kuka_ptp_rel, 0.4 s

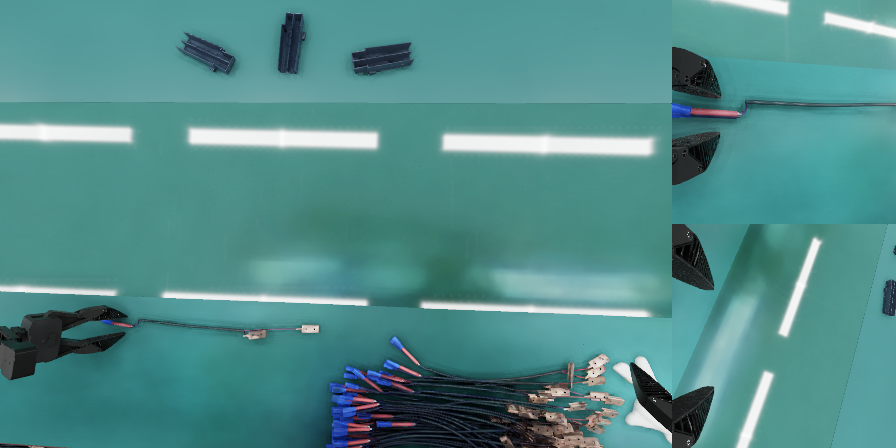R joints 26 -25 -45 -145 32 72 97, 273 -443 221, 53 23 -82, 38 -93 -1, 92. L joints 107 104 36 -46 34 -61 -39, 212 517 12, -3 -51 -86, -100 7 0, 34. Camera 412 -5 725, 6 6 -100, 3 -100 -6

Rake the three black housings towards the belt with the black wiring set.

L: PTP_REL {A1 -7.65, A2 -5.56, A3 0.84, A4 -6.52, A5 -4.06, A6 3.39, A7 -5.01}
L: GRIP(0.0)
